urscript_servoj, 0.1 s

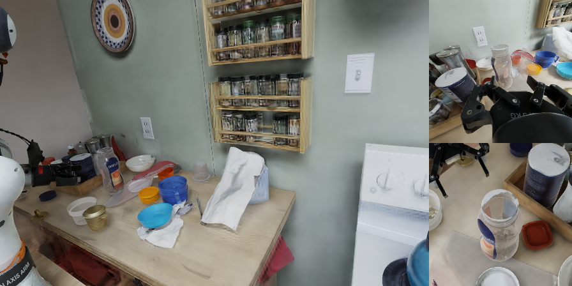R joints 20 15 44 -151 -95 99 -12, 373 261 137, 91 -30 -30, -35 -93 -13, 87. Camera -97 -643 516, 80 50 -34, 50 -86 -10
servoj([0.3528, 0.2555, 0.7747, -2.6358, -1.6652, 1.7220, -0.2180])
rq_move(0)

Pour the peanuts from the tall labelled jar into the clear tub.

servoj([0.3591, 0.2928, 0.7390, -2.6532, -1.7810, 1.6995, -0.2629])
